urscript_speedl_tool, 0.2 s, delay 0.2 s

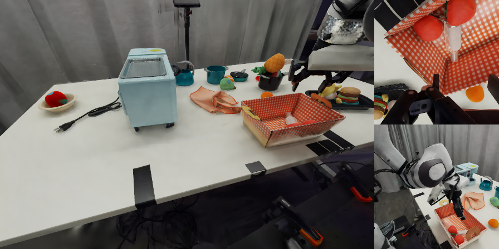R 377 218 450, 18 94 30, -93 7 35, 66. Camera 382, -1 61 79, 100 2 0

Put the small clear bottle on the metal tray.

speedl(in_tool([0.006, 0.004, 0.001, 0.02, 0.00, 0.01]), a=5)
rq_move(65)
